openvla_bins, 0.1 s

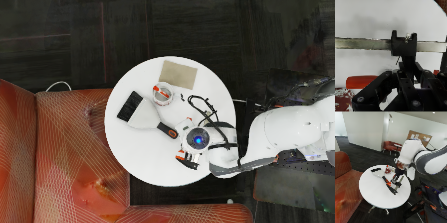R 94 143 1302, 0 17 99, -25 95 -16, 24. Camera 1422, -1 -16 -99

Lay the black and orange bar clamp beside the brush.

122 129 127 128 131 143 1
